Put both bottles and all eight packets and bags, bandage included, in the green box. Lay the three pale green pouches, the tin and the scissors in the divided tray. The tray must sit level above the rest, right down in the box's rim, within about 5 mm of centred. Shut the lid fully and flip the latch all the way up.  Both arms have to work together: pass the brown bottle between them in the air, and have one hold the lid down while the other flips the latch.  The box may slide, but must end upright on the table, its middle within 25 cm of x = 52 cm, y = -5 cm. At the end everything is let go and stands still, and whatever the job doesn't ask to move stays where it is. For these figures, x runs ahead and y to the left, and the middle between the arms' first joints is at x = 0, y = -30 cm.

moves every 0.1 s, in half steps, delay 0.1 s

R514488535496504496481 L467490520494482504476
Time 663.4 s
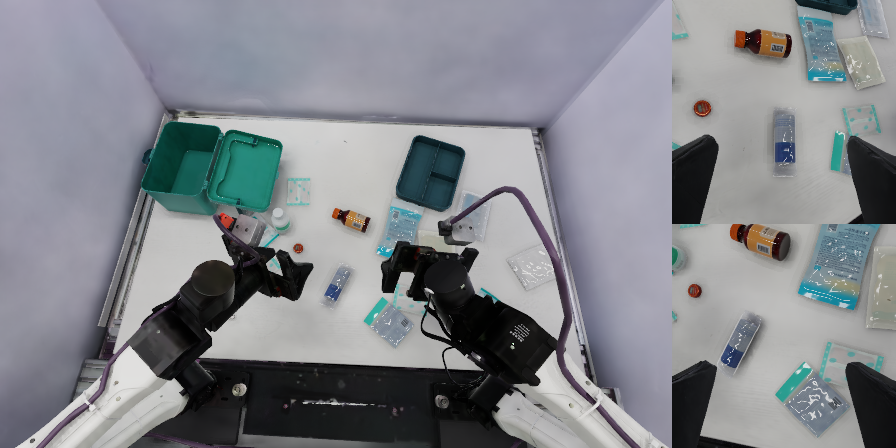C567 R537662297481560578596529501091 L481659301554537575583463458092

R526478573492508494481 L432482538490464509476
R543484622487512491471 L390476564483444513460
R547490652487512489484 L366466580483432515473
R545522656483508487489 L366482576475424509480
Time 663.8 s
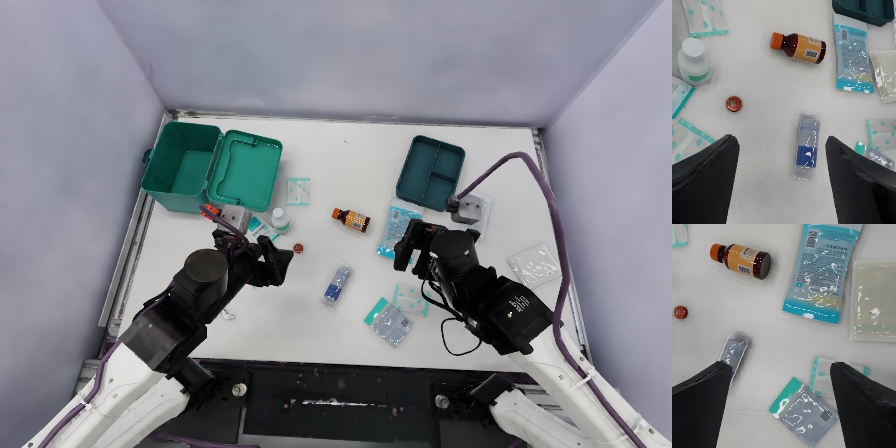C567 R543662309490565575596525491064 L470658308538544581591466476054

R541540652483506489500 L373502563466422506500
R539546652487506491500 L379520557462418500500
R539550656490506493500 L377524559464416496500
R539550658492508492500 L371526560466412496500
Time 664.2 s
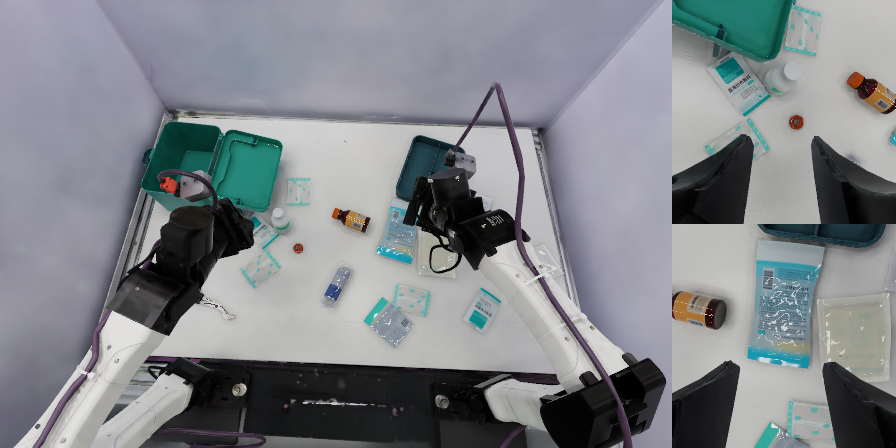C567 R552674331502577564597515479058 L451660320504558581594470518043

R541546660494508492500 L371524560466412494500
R538538642496508492500 L371522560468410496500
R535534620493508490500 L373522557468410496500
R531528592492506492500 L377524551466410498500
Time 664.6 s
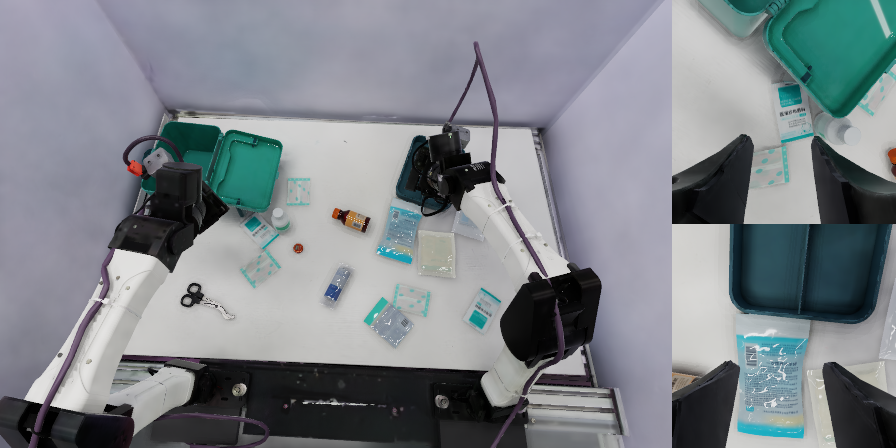C567 R558686354509581558595510472058 L432665331473573563576476560043

R528522576491506490500 L378524545466410498500
R529518558491506490500 L384520539468420498500
R531514546493506490500 L389518528472428498500
R528510536493504490500 L401514518478444497500
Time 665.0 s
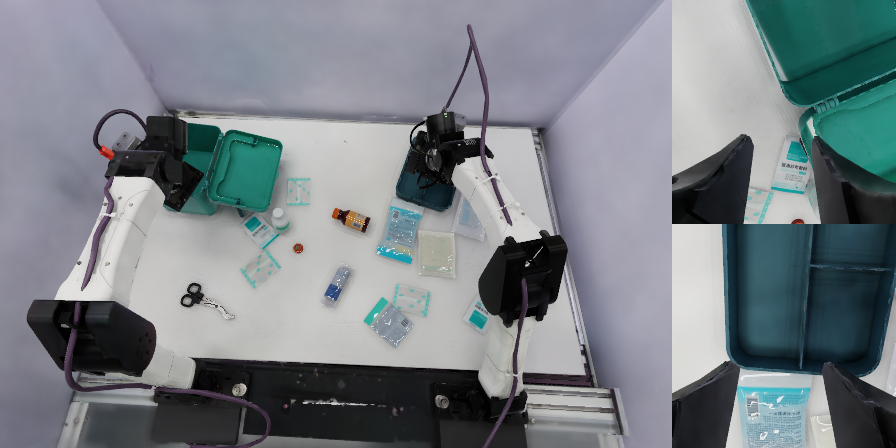C567 R560692367512584554595507468058 L414670343454581536544486589043

R526506531496504492500 L412508511482458497500
R524502527496504492500 L430504506486468497500
R521502523496504492500 L440500505488474497500
R521500519498504492500 L454500505490480497500
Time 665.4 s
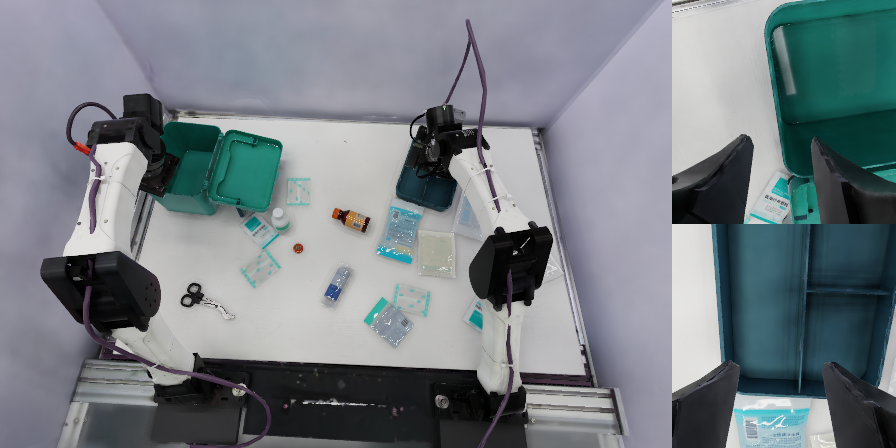C567 R562695372514585551594505466058 L400673348450585520524492597043

R519500515498502492500 L462502502490482497500
R518496507498502494500 L470502498490486497500
R516490507 L474500498492488496500
R514488505 L478500493492490496500
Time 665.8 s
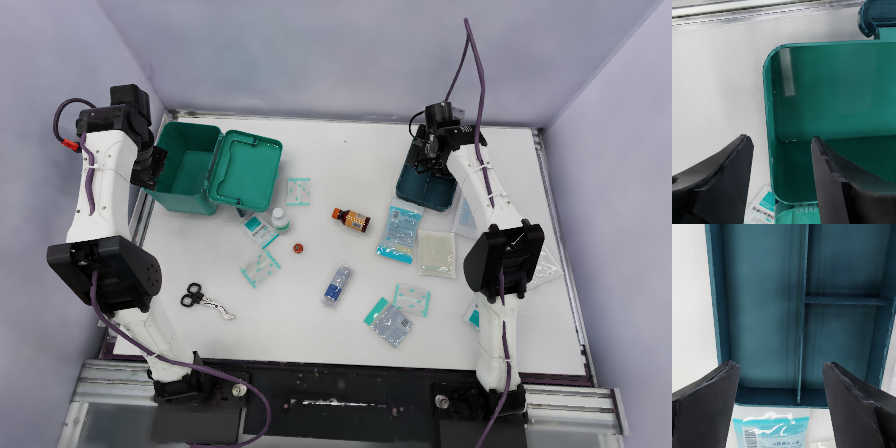C567 R563696374516586549594503465058 L394674351450586513515494599043

R514488505 L482500493494490496500
R512488507 L488500493494492496500
R512488507504500494500 L493500490494494496500
R510490507 L497498490496496496500
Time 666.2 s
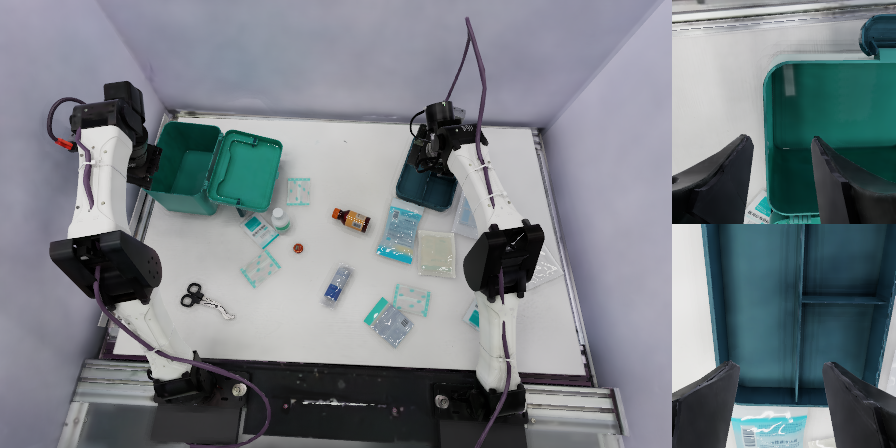C567 R564696374516586549594502465058 L392674352450586511513495599043

R508494504 L499498488
R504496502 L499496490
R502496502 L497496490
R500496502 L498496492
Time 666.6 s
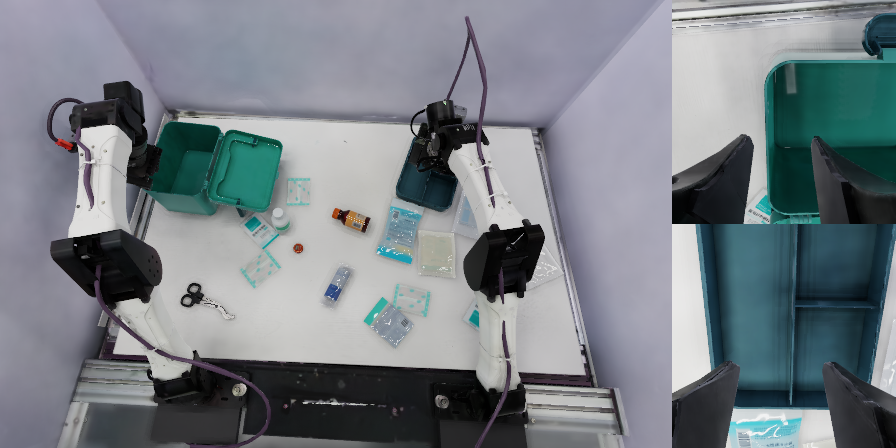C567 R565695374518585549594500465058 L392674351451587510512495599043

R498496502 L498496496
L500500498
R498496502
R498496502 L502504500
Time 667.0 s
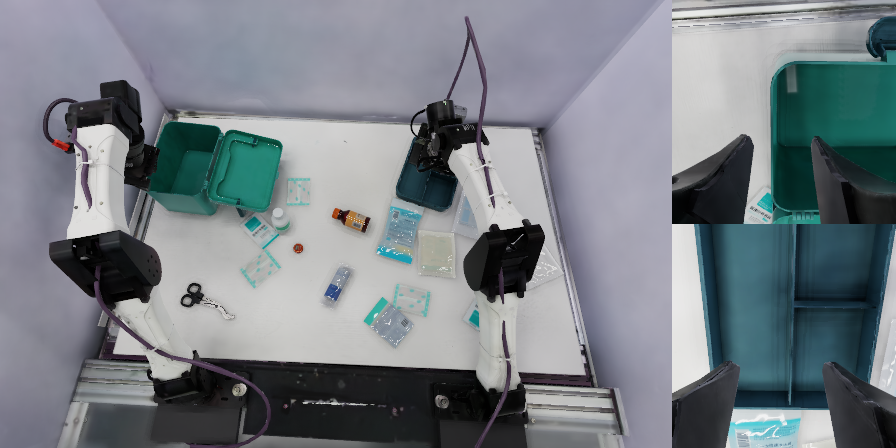C567 R565695374518585549594500465058 L391673351451587509511496599043

R498498502
R498496502
R498496502
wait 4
R506516506498500502461 L500522496500504500500
R515534511494502500461 L497544490498508500500
R521552515492502500472 L497554490500506500500
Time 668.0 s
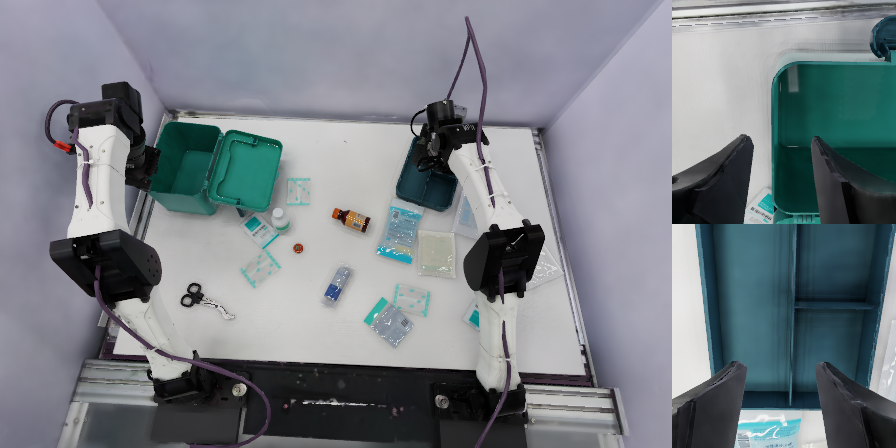C567 R566695375518585550594500465021 L392679349452588505511500599043

R525568515488502501500 L496532502508506504500
R518580501484500501500 L491502515518504505500
R508574496488498501500 L491492517518504505500
R499560490490496501500 L491488515516504505500
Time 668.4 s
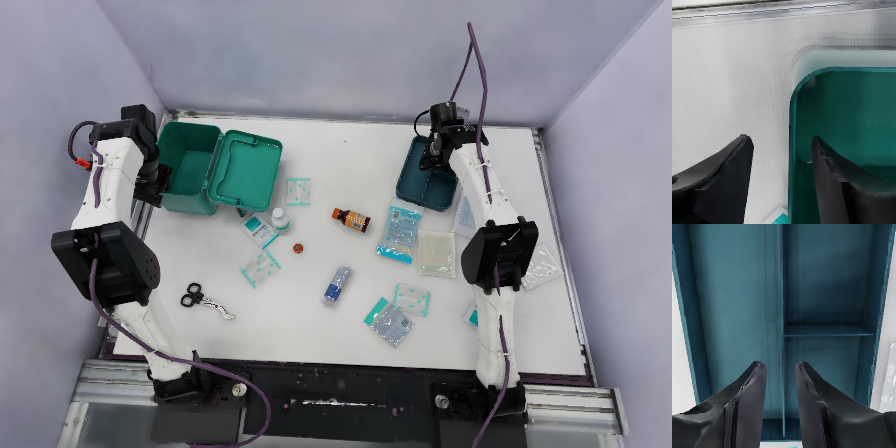C567 R569702378520586547593499462020 L392688347453588503512503599043

R494552492494496502500 L493490512514504503500
R494542494496496502500 L492490508512504503500
R492536496 L492488506510502503500
R492530498 L492478506510502503500
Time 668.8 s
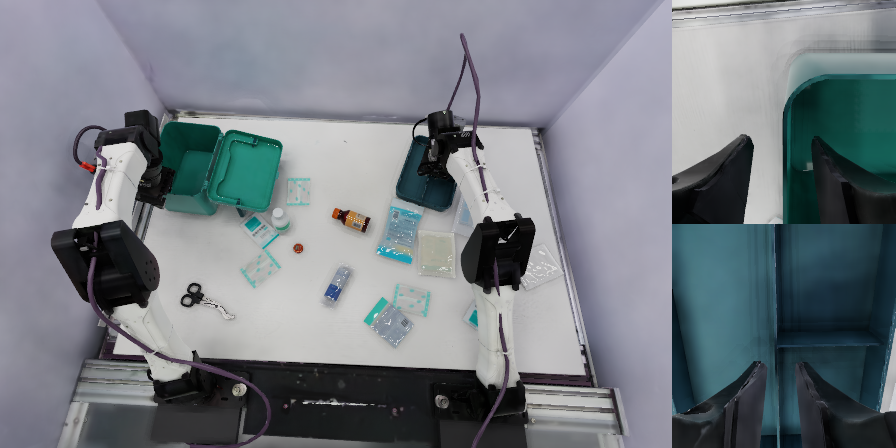C567 R570709377520587545593498463020 L392692348453588505512501599043

R492526498 L492472506510502503500
R494518498 L494470502510502503500
R494516494 L494470500508502504500
R494516492496496502500 L494470500508502504460
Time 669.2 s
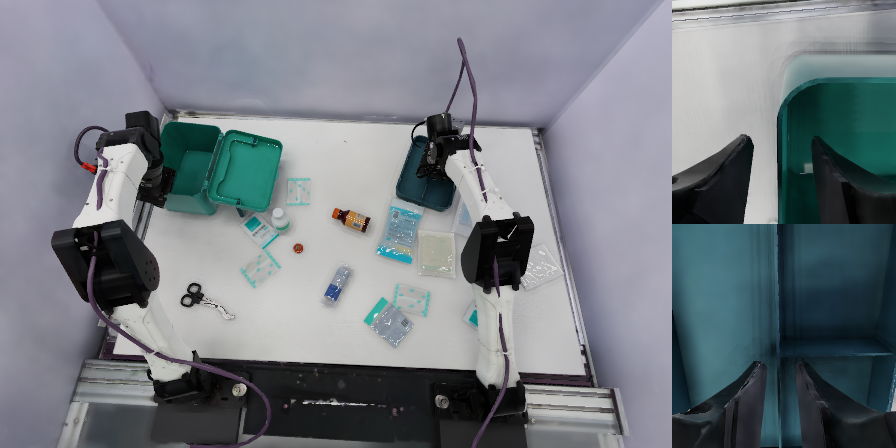C567 R570711378520586546593498463020 L392693349453588506512500599043

R493514490496496502500 L494468502508502504460
R493512490496496502500 L494472500506502504471
R493510490494496502500 L494480496
R494504492 L494488498
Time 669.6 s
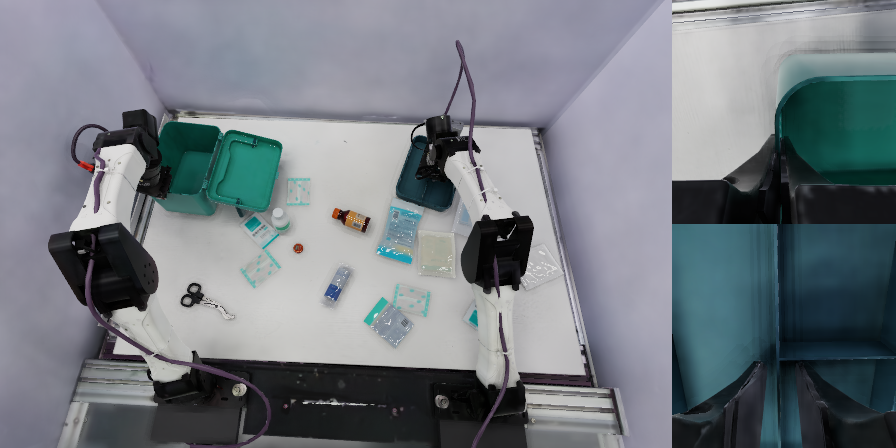C567 R570713377520587546593498463020 L392690349452587509513497599002

R496498496 L496488498
R498498496498498502480 L496490500
R498498496498500500480 L498490500
R500498496498500500487 L498492500
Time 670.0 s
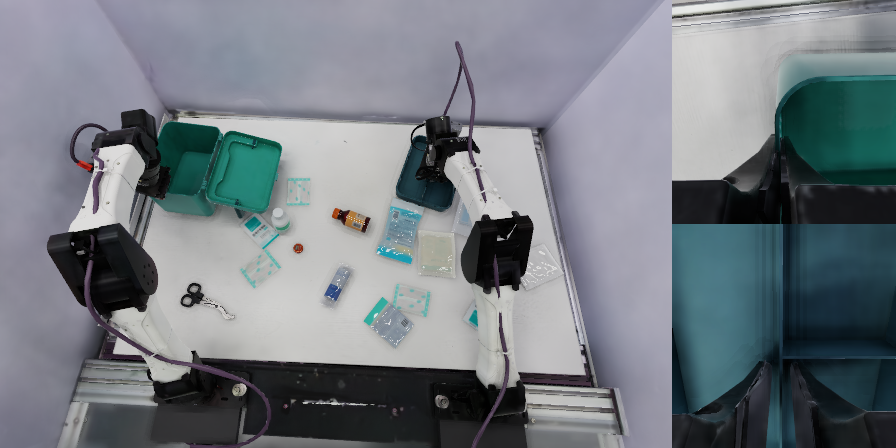C567 R569713377518587545593499464001 L391690349452587509514498599002

L500494502
R502498498 L500494502
L500496504
L500496504
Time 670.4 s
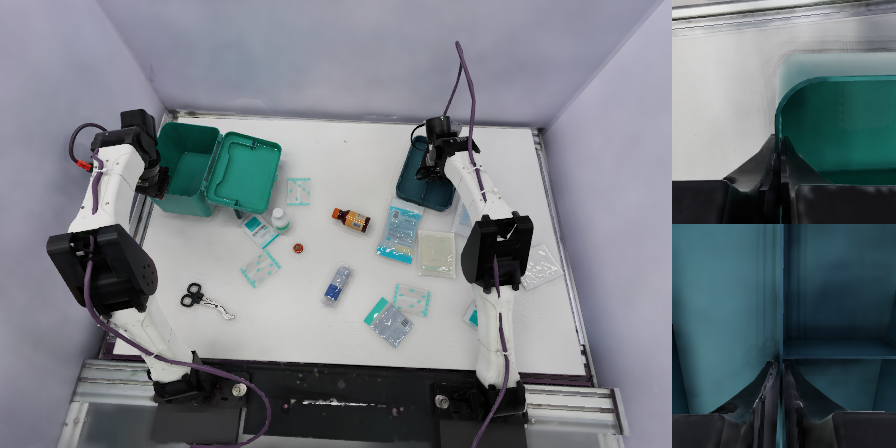C567 R569713377518587545593499464001 L391689348451587508514499599002

L500496504
L500498504
L500496504
R500502504 L500498504
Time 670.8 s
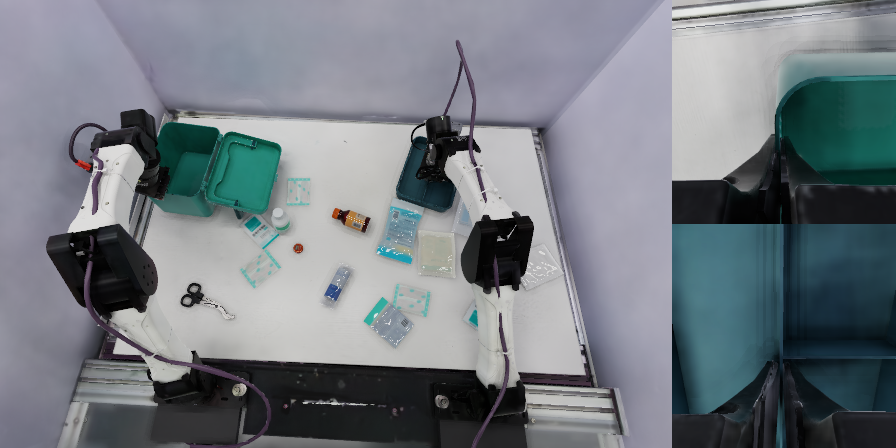C567 R569713376518588544593498464001 L391689348451587508514499599002

R500502504 L500498504
R500502504 L500496504
R500502504 L500498504
R500502504 L500498504
R500502504 L500498504
R500500504 L500498504
R500502504 L500498504
R500502504 L500498504
R500502504 L500498504
L502498504
L502498504
L502498504
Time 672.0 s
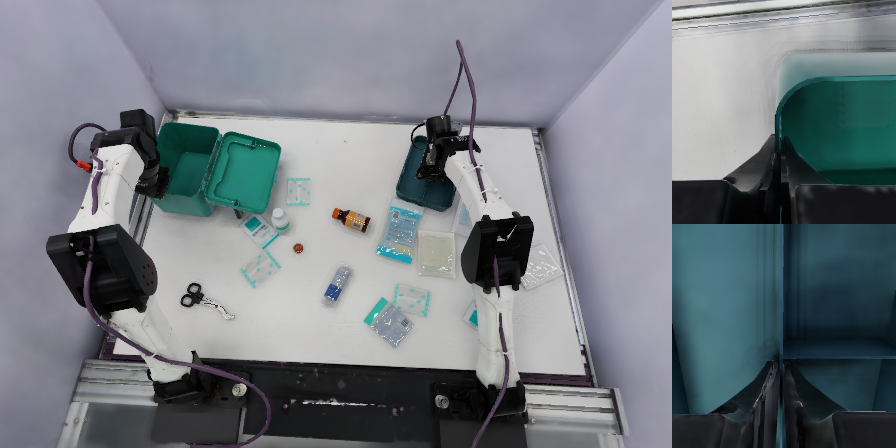C567 R569712377518588545593499464001 L391689348451587508514498599002

L502498504
R500504498 L502498504
L502498504
L502498504
R502504498 L502498504
L502498504
L502498504
L502498504
L500498504
L500498504
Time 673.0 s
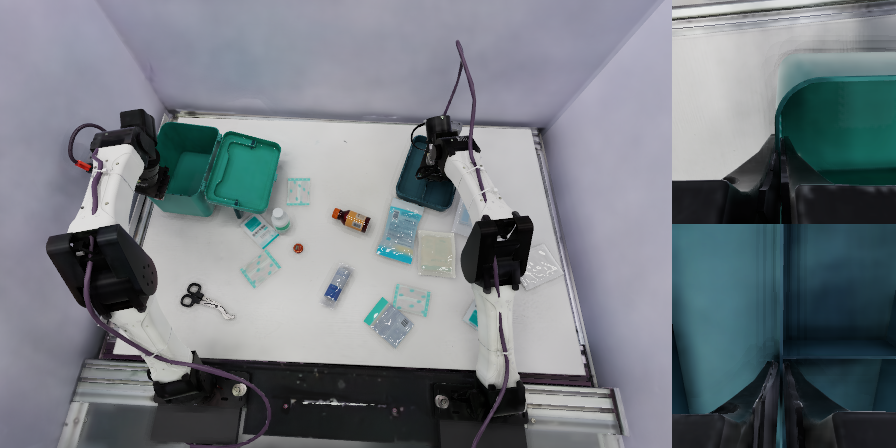C567 R569713377518588545593499464001 L391689348451587508513498599002

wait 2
L508498502502490500499
L516500499502478500499
L524502497502466500499
L530510494498460500499
L534522492494458498499
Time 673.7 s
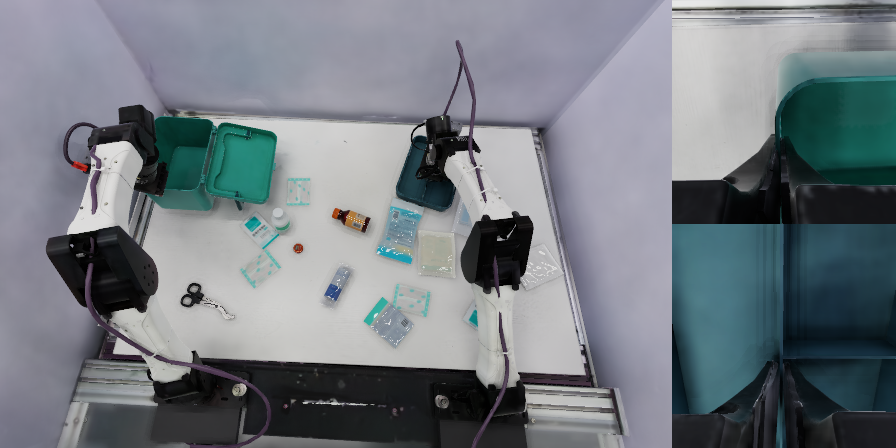C567 R569713377518588545593499464001 L392685349451587508504493600002

L531536488488456499499
L527548484484458499499
L523550481482460501499
L519544481482464501499
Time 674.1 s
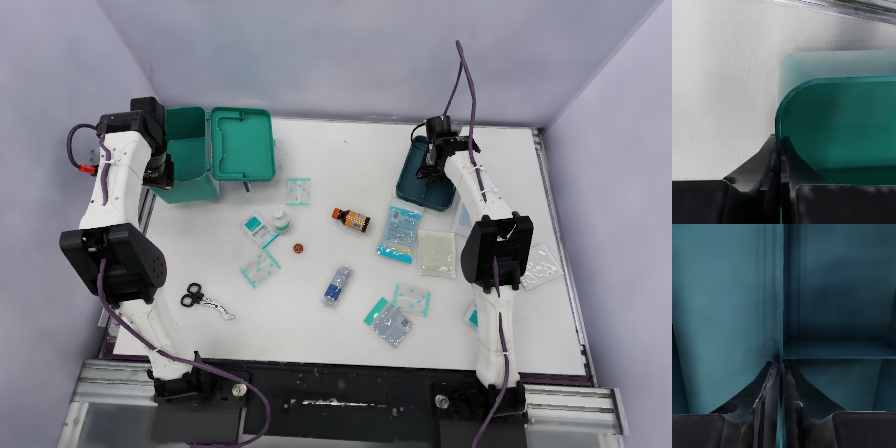C567 R569713377518588545593499464001 L397684351452587502485490598002

L517538483482468503499
L509534483484478503499
L505536482484486503499
L501538478482494503499
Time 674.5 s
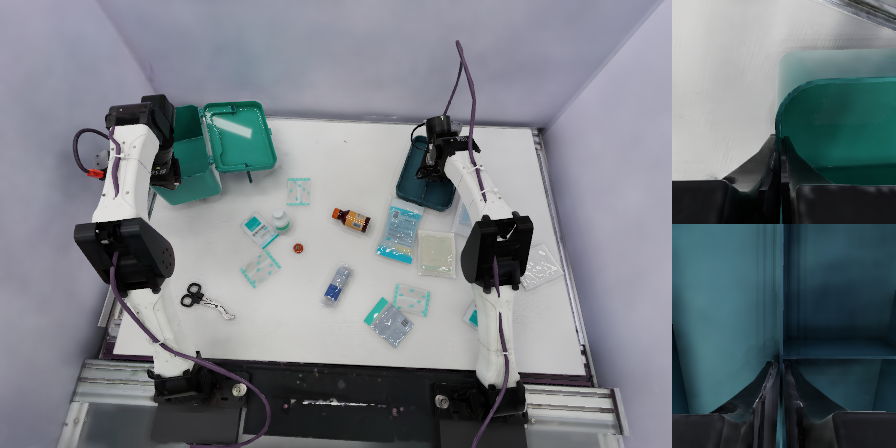C567 R569713377518588545593499464001 L400684351453588494471490595002

L501538480482496503499
L499538486484498503499
L499538488484500505499
L499536490486500505499
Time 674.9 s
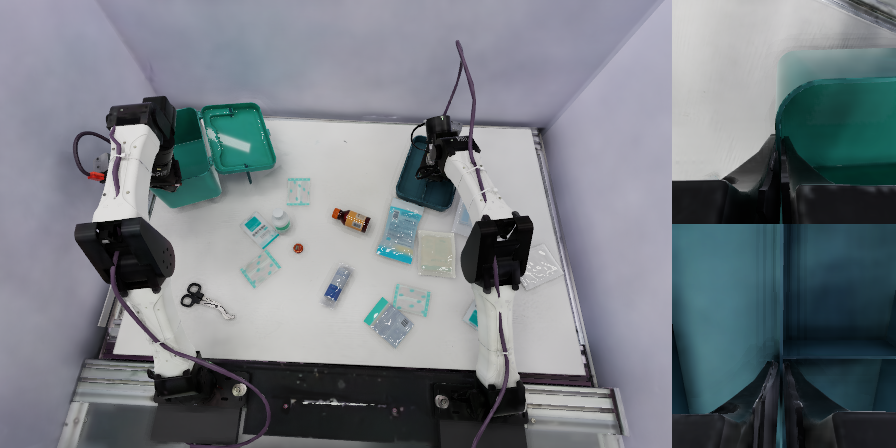C567 R569713377518588545593499464001 L400685350453588492469492595002

L499526490488502505499
L498510492492502504499
L496500492
L494500492
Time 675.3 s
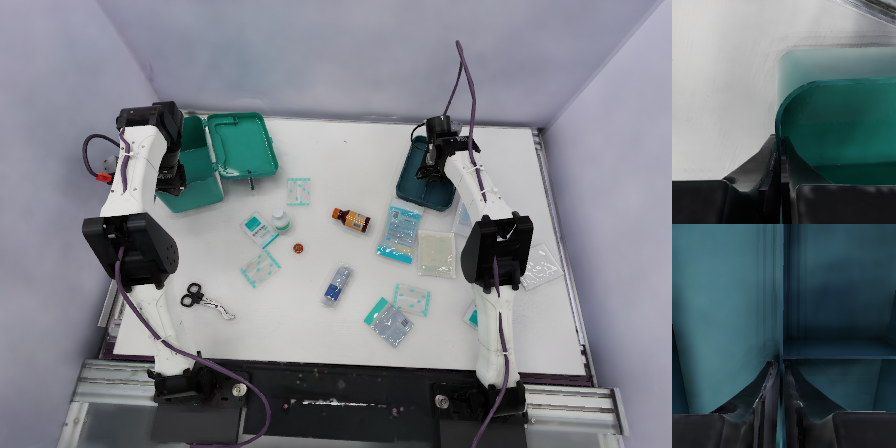C567 R569713377518588545593499464001 L400689350452587488470496595002

L496500492
L498500494
L498500494
L500502494
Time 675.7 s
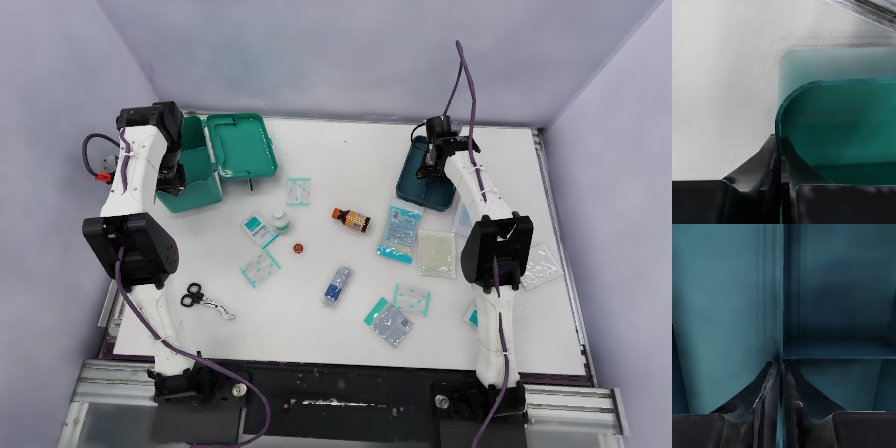C567 R569713377518588545593499464001 L400689349451586488470496595002

L498502496
L498502498500500498527
L500502496500500498527
L500502496498500498523
L502502492
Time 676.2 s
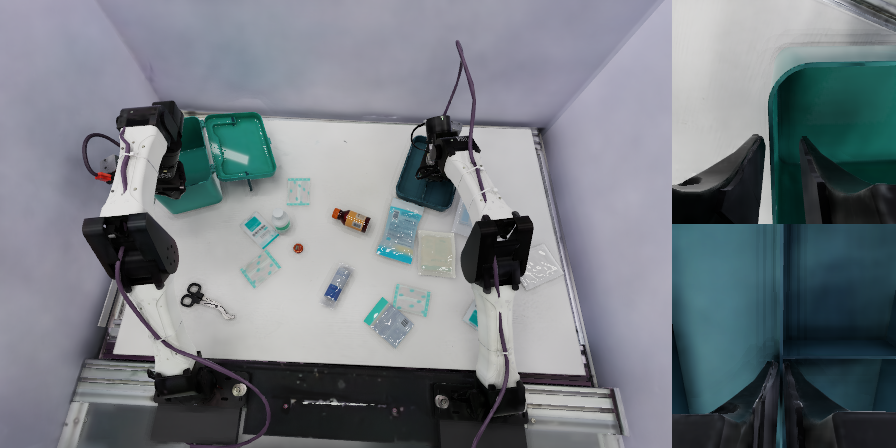C567 R569713377518588545593499464001 L400689350451586489469494595027

L502500492
L502500492
L504500492
L504462492508502502500
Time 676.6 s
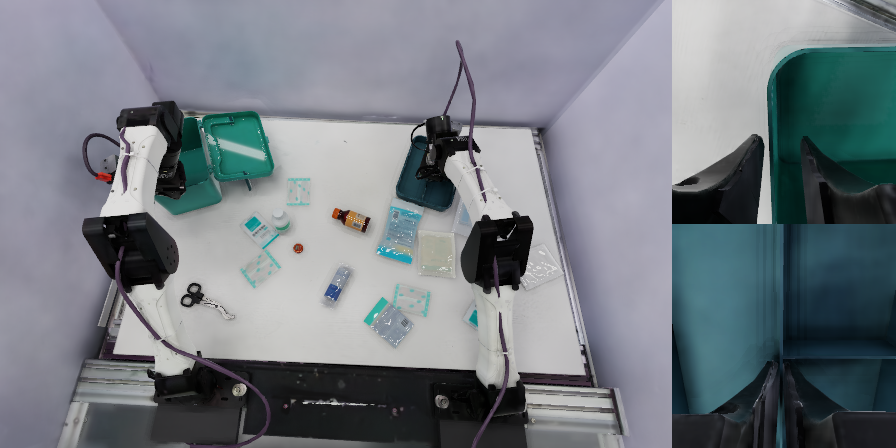C567 R569713377518588545593499464001 L400689350451586489469495595028

L504422492520502505500
L531396480524518505510
L557380477528536504510
L602410462518562503523
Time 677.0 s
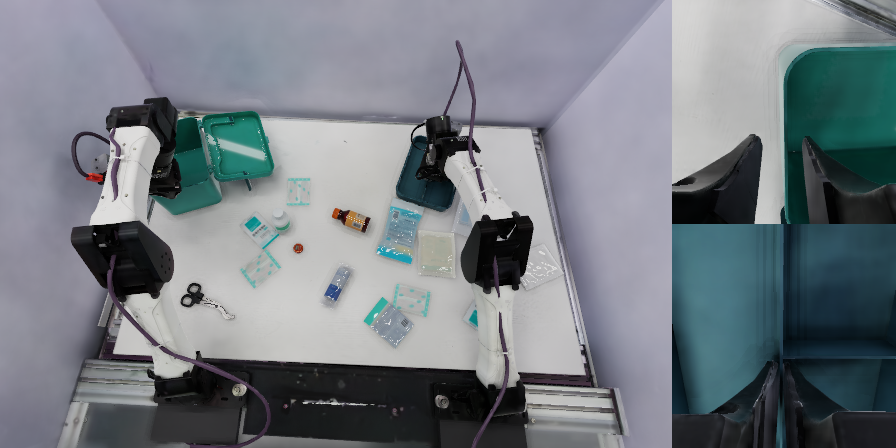C567 R569713377518588545593499464001 L401680347450586495471489595034

L636448458508580502517
L642492460498592504514
L633518470496594504500
L623536475496596502500
